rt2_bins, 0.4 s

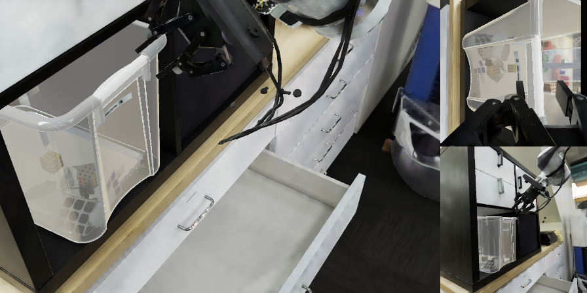R 716 -15 370, 66 34 -67, 72 0 70, 40. Camera 306 468 784, 39 -62 -68, -85 -53 0

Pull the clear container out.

0 146 134 112 129 127 134 141
